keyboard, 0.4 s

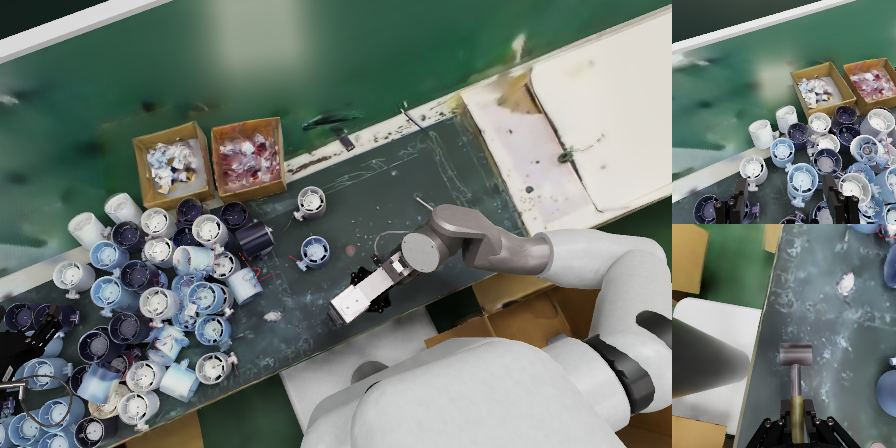R 40 924 71, -41 87 -29, -58 0 82, 12. L -449 699 35, -4 58 81, 100 4 3, 70. Camera 983, 0 97 23, 100 0 0

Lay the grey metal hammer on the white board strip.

R> d7 f1 w7 e1 x12
